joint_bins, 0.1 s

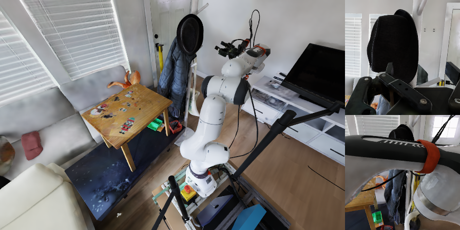R joints -44 21 -33 -89 113 81 71, 472 -542 975, 93 27 25, 26 -96 8, 87. Camera -175 331 1330, 55 -39 -73, -58 -81 0

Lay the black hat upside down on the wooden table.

128 130 129 130 129 128 129 244
